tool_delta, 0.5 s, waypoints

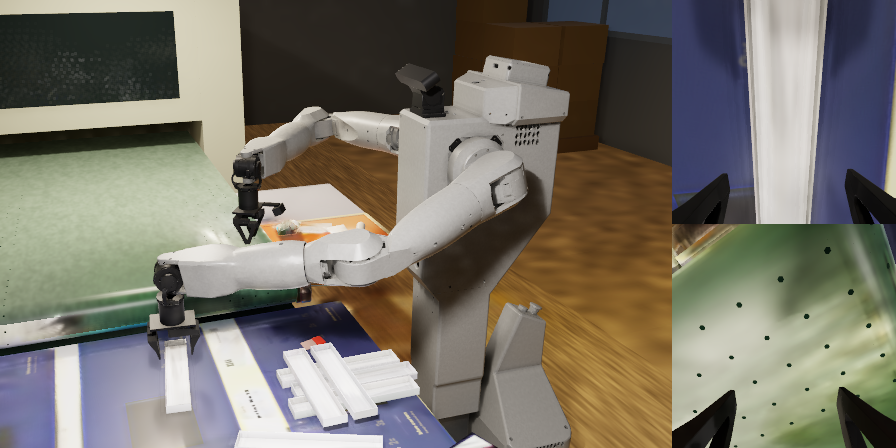R -249 743 1930, 0 100 0, -18 0 -98, 62. L -379 861 1479, -1 100 9, 97 -1 24, 71. Base. Camera 936, 0 34 94, 100 0 0

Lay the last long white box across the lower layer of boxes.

R500500500500500500499 L497494503501500501501 B500500500
